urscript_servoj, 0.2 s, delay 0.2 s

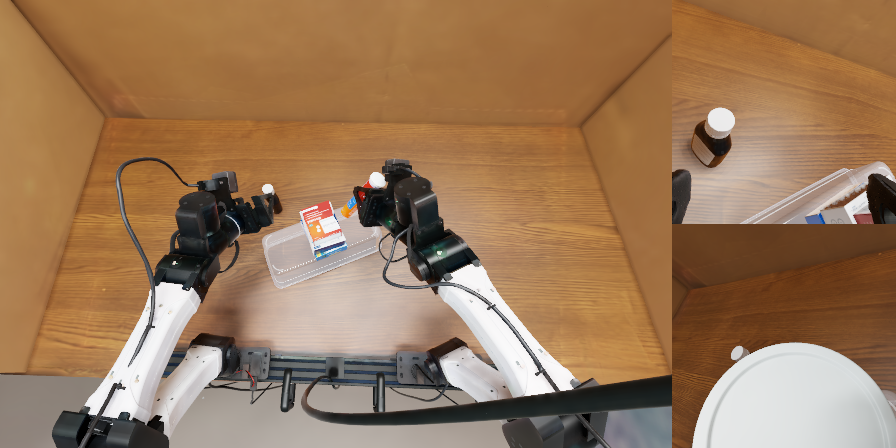R joints 26 67 53 -16 -8 29, 333 -58 272, 73 51 -46, 29 -84 -46, 28. L joints -6 56 40 -14 12 -23, 330 180 233, 81 -29 -51, -5 -90 43, 84. Camera -8 -21 874, 41 3 -91, 3 -100 -2
servoj([0.4591, 1.1663, 0.9260, -0.2794, -0.1410, 0.5091]) # right
rq_move(176) # right
servoj([-0.1075, 0.9840, 0.7018, -0.2377, 0.2025, -0.3999]) # left
rq_move(18) # left

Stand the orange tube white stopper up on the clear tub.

servoj([0.4436, 1.2276, 0.8694, -0.2397, -0.1685, 0.0892]) # right
rq_move(188) # right
servoj([-0.1521, 1.2470, 0.8713, -0.3260, 0.0239, -0.1097]) # left
rq_move(17) # left
